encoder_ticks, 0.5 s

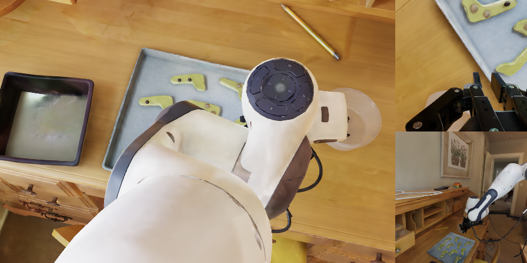R joints 17 29 -26 -122 17 162 22, 619 -131 77, 21 -15 -97, 65 76 2, 16. Camera 323 -14 843, 36 3 -93, 8 -100 0
2240,2380,1748,660,2238,3893,2295,16

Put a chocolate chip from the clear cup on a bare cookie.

2145,2548,1697,932,2240,3801,2376,16
